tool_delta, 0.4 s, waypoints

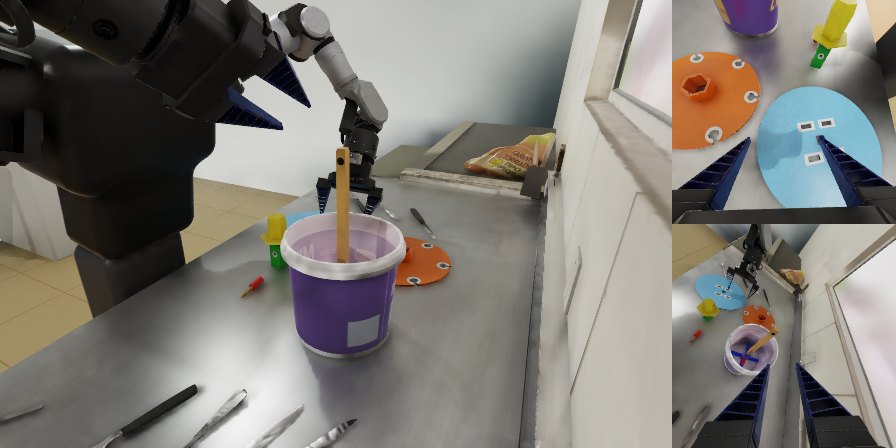R -50 64 436, 58 50 65, 76 -61 -21, 40. L 16 383 889, -25 70 -67, -96 -9 26, 102. Camera 424, 0 41 91, 100 0 0

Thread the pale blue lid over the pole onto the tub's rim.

R500500500500500500499 L495498504499500500501
